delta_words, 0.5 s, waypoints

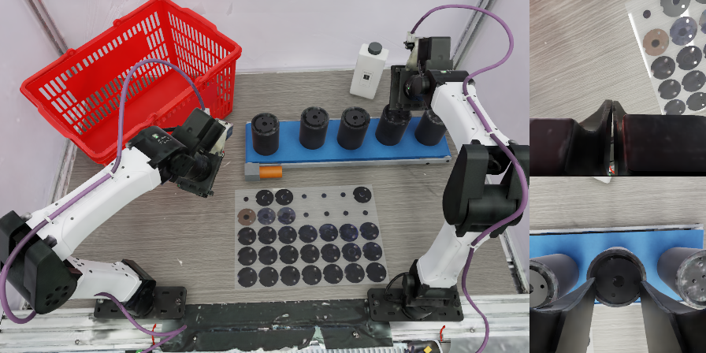R 323 779 649, 1 76 65, 100 0 -1, 45. L -146 776 415, 14 91 38, 93 1 -36, 0. Camera 945, -2 87 50, 100 2 0

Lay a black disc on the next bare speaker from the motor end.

R left 3 down 17 near 1 tipnear 2 close 7 L right 0 tipaway 0
